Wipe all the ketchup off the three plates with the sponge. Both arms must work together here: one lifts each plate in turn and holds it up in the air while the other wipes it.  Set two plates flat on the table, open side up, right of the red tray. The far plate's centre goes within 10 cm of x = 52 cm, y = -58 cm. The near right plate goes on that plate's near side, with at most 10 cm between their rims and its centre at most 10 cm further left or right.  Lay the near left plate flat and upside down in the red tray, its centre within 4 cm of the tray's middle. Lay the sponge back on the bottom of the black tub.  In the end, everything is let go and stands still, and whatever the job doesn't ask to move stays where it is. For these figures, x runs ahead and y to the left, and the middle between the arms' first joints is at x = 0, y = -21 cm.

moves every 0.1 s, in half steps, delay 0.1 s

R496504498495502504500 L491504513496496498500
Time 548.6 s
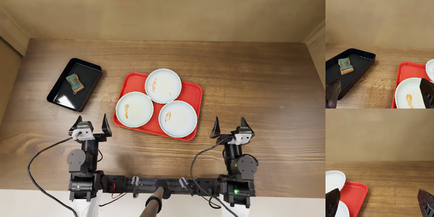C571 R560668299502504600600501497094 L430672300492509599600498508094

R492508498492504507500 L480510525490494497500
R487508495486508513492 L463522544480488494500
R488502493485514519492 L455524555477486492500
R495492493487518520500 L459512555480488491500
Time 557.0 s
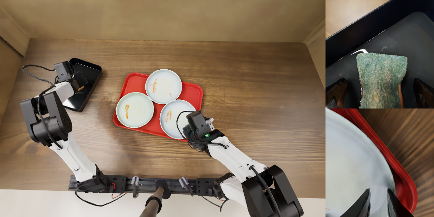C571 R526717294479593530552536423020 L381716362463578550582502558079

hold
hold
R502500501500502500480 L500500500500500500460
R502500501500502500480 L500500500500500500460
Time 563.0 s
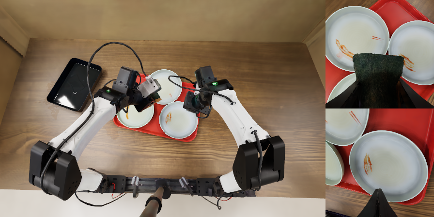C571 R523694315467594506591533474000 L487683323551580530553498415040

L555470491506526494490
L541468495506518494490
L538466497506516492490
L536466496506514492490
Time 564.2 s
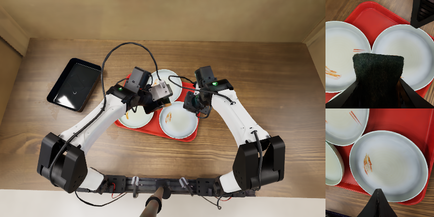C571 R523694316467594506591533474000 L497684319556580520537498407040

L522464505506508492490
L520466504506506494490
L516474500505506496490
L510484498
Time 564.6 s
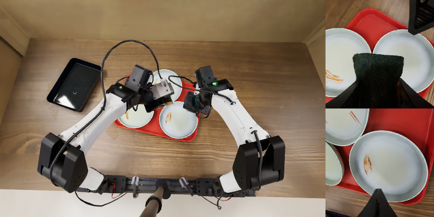C571 R523694316467594506591533474000 L499681320558579521535499406040

L503492499
L502494501
hold
hold
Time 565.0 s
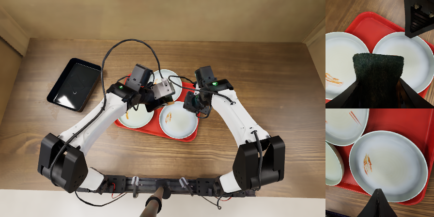C571 R523694316467594506591533474000 L499680319559578520534499406040

hold
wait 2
R502502501500494500514
R504504505500488500506
R509508509500474500500
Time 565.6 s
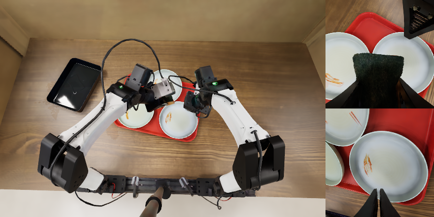C571 R523694316467594506591533475006 L500680319559578520534499406040

R514512512500462500500
R516514513502454501506
R514514512503448504506
R512512511503444504506
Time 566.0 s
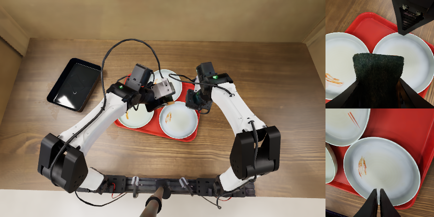C571 R525697319469595500594531489006 L500680319559578520534499406040

R510512512503442506500
R509512514503442506505
R511514513503442506500
R511514513503442506505
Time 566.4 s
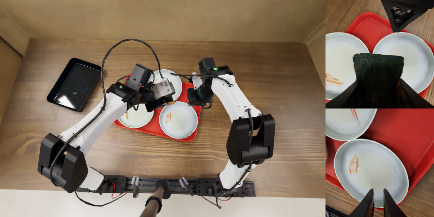C571 R527699322470595493594531513012 L500680319559578520534499406040

R512514511503442506500
R513514514503442506505
R514514512502444505500
R512510507503458504500
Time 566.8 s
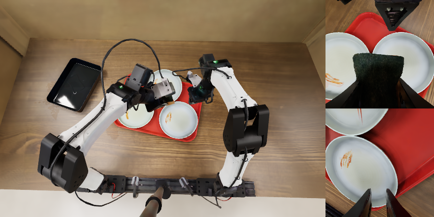C571 R528701325471594485587533538019 L500680319559578520534499406040

R513510505503462504500
R514508503501464503500
R515510506501464503500
R512512502499472502500
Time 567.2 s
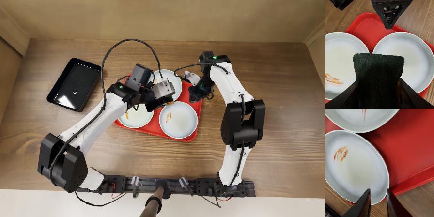C571 R530703327473594481578533553019 L500680319559578520534499406040

R512510502499472502506
R512510502497472501506
R513510500499474502500
R511510497499482502500
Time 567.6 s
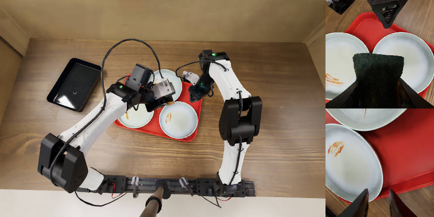C571 R530704329476595478570532563025 L500680319559578520534499406040

R508504493497488501500
R506502492497494501500
R505502491495496502500
R505504491495496502500
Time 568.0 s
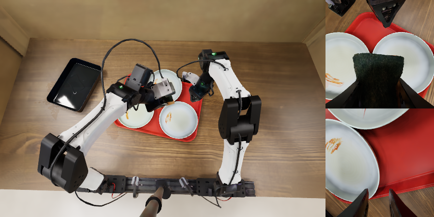C571 R531704329477595478567532567025 L500680319559578520534499406040

R504504493
R502502496
hold
hold
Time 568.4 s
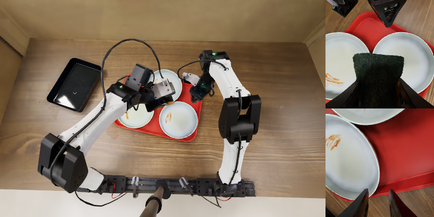C571 R532705329477594476566533568025 L500680319559578521534499406040

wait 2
R496508498
R494518494
R492534489
R491548479
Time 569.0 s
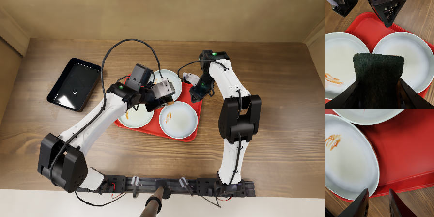C571 R532706329477595477565533568025 L500680319559578521534499406040

R489540474493502501500
R488534476495502502500
R488532480
R487532477495502502500
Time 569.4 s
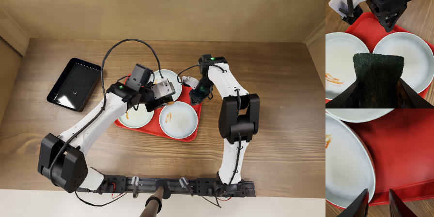C571 R532711328477595477565533568025 L500680319559578521534499406040

R486526479495502502500
R485522481
R486524479
R484526478493502501500
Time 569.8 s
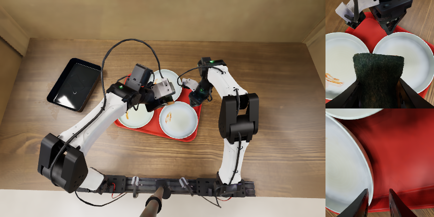C571 R532714327477594477565533568025 L500680319559578521534499406040

R484526478493502501500
R484522480
R484520480
R484516480
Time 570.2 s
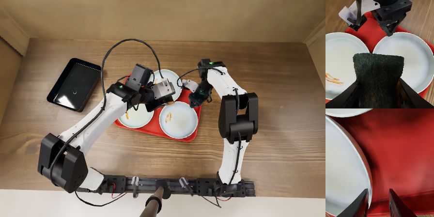C571 R532716326477594477566533568025 L500680319559578521534499406040

R484514480
R485514481
R484512483
R487508486
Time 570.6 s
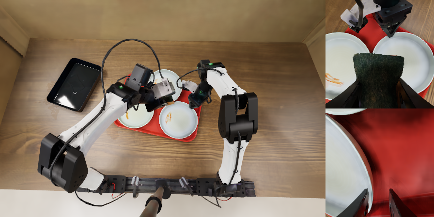C571 R531717326476594476566534567025 L500680319559578521534499406040

R491506491
R497502496
hold
hold
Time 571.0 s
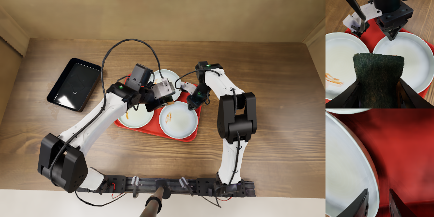C571 R530718324476594474566535566025 L500680319559578521534499406040

hold
R500500500501500498475
R500500500501500498475
R500500500500500500494
